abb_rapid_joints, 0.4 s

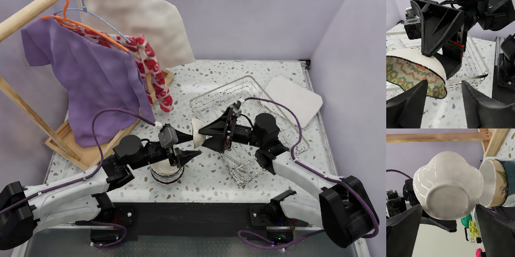R joints 27 66 26 35 -47 87, 201 -32 245, 27 96 -6, -2 -5 -100, 79. L joints -54 55 26 31 16 0, 169 -8 249, 34 -94 2, -94 -34 1, 50. Camera -164 0 952, 48 0 -87, 0 -100 0
T_ROB_R: MoveAbsJ [27.1,65.5,26.0,35.0,-46.7,86.7], vmax, fine, tool0;
T_ROB_R: g_MoveTo 79.0;
T_ROB_L: MoveAbsJ [-53.6,55.2,25.6,31.1,16.1,-0.4], vmax, fine, tool0;
T_ROB_L: g_MoveTo 49.5;

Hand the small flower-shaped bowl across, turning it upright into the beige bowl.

T_ROB_R: MoveAbsJ [27.1,65.5,26.0,35.0,-46.7,86.6], vmax, fine, tool0;
T_ROB_R: g_MoveTo 68.9;
T_ROB_L: MoveAbsJ [-55.5,54.4,23.3,34.2,11.8,-2.9], vmax, fine, tool0;
T_ROB_L: g_MoveTo 0.0;
